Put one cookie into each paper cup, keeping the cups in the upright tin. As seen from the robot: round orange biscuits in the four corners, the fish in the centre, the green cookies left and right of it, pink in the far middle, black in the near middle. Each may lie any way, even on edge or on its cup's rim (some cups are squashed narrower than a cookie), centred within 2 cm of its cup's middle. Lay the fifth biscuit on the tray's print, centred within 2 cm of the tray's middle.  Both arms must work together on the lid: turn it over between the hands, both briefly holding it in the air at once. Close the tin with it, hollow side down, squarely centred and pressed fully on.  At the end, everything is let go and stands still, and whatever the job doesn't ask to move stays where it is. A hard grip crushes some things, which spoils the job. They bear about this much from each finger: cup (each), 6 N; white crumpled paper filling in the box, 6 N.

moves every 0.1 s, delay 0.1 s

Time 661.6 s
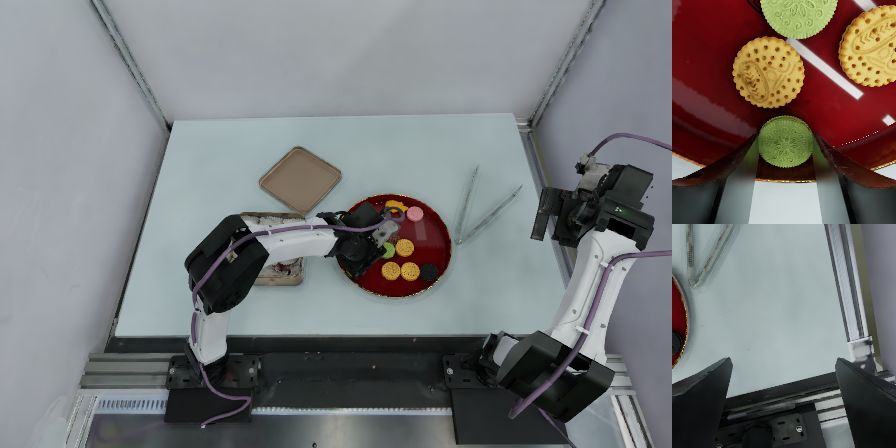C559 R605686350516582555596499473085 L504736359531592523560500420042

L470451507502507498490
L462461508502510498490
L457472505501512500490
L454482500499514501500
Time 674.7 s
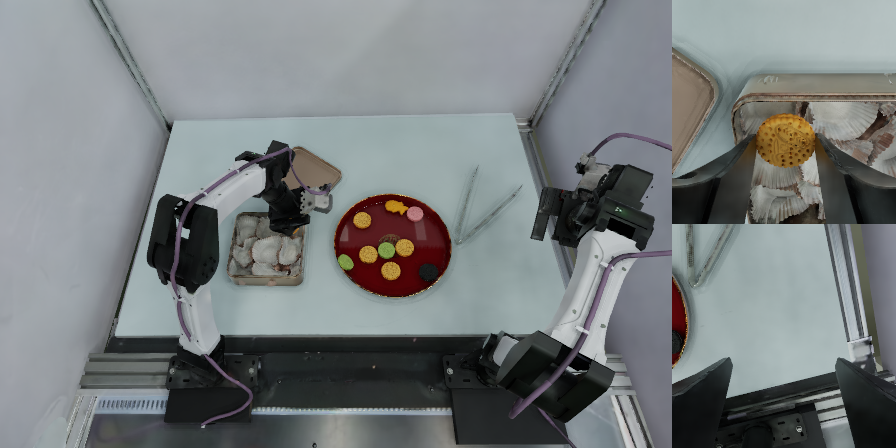C559 R605686350516582555596499473085 L464726383537593500497501400047

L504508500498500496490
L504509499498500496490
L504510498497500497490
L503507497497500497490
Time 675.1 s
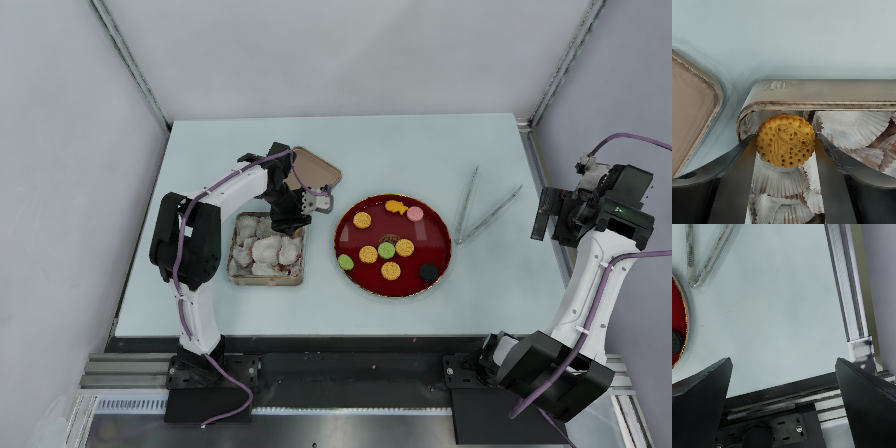C559 R605686350516582555596499473085 L465728385537593501497502400047

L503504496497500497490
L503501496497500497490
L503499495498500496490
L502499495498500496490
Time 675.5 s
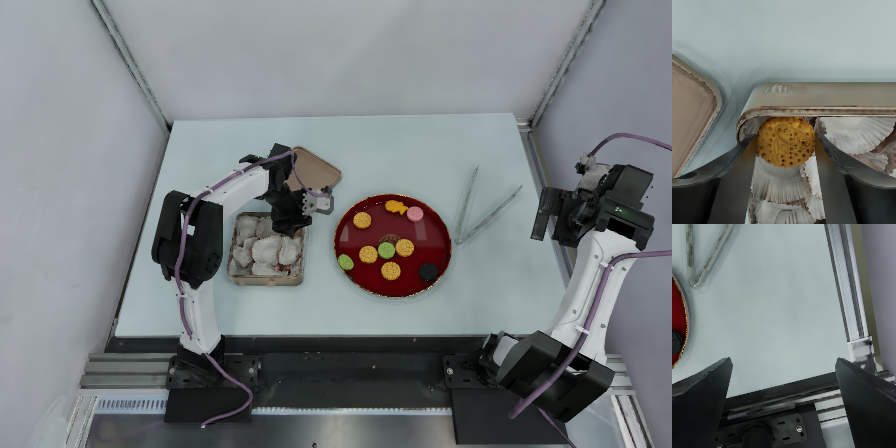C559 R605686350516582555596499473085 L465730385537593501497502400047

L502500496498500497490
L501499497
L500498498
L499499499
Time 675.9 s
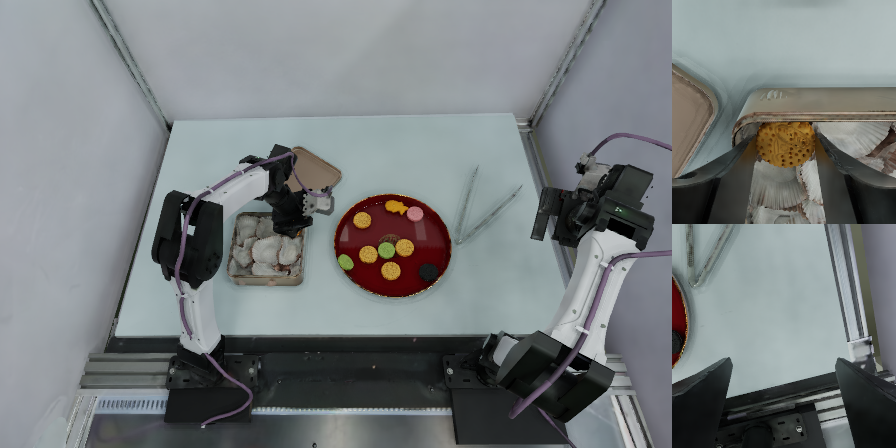C559 R605686350516582555596499473085 L466730384540592499497500400047

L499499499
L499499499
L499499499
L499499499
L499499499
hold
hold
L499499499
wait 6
